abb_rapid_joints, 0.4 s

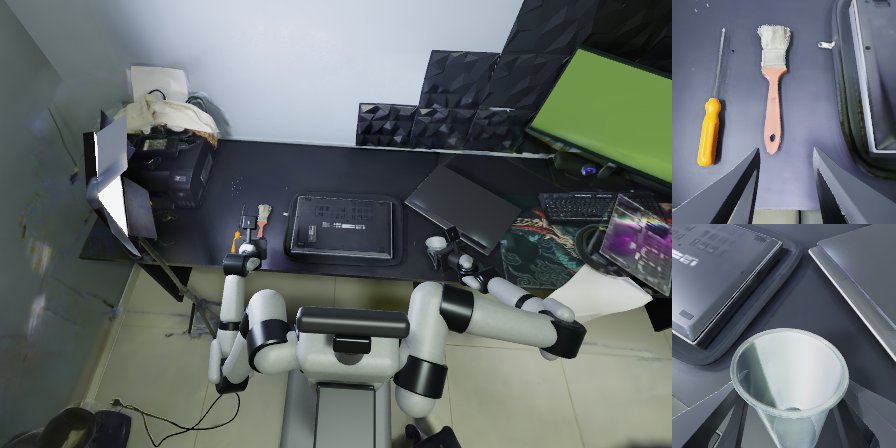R joints -19 90 -50 -114 59 -5 -9, 422 -301 95, 68 41 -61, 51 -86 -1, 61. L joints 27 30 28 -145 39 71 3, 406 314 97, 70 0 -72, 1 -100 0, 40. Camera -170 23 1191, 52 2 -85, 6 -100 1
T_ROB_R: MoveAbsJ [-18.8,89.8,-49.5,-114.2,59.4,-5.4,-8.5], vmax, fine, tool0;
T_ROB_R: g_MoveTo 60.5;
T_ROB_L: MoveAbsJ [27.5,30.2,27.8,-145.2,38.8,70.7,2.7], vmax, fine, tool0;
T_ROB_L: g_MoveTo 40.1;

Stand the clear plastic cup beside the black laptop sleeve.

T_ROB_R: MoveAbsJ [-8.9,85.3,-49.0,-105.7,55.9,-31.4,-9.1], vmax, fine, tool0;
T_ROB_R: g_MoveTo 57.8;
T_ROB_L: g_MoveTo 40.5;
